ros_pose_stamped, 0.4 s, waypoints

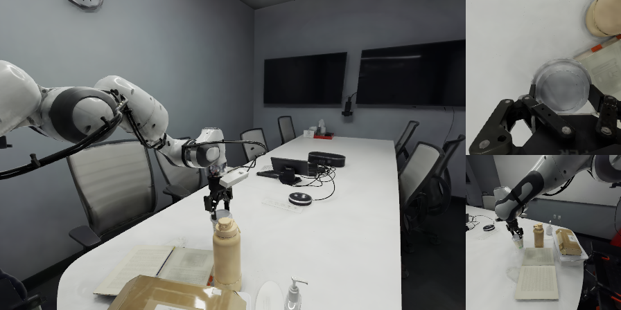R 763 -43 170, 0 -9 -100, -100 8 -1, 76. Camera 111 -532 638, 81 53 -26, 55 -84 -1
pose: {position: {x: 0.7630, y: -0.0426, z: 0.1701}, orientation: {x: 0.679, y: -0.733, z: 0.034, w: 0.032}}
gripper: {position: 0.0758}

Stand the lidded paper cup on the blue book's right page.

pose: {position: {x: 0.7542, y: -0.0382, z: 0.1908}, orientation: {x: 0.677, y: -0.735, z: 0.030, w: 0.035}}
gripper: {position: 0.0760}
